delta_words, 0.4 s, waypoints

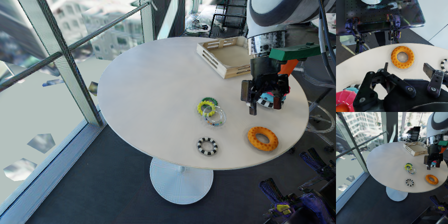R 299 356 337, 15 82 -55, -95 -4 -32, 88. Camera 443, 0 73 69, 100 -1 0

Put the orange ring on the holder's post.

R left 8 down 41 near 6 tipnear 4 ccw 1 tipright 4
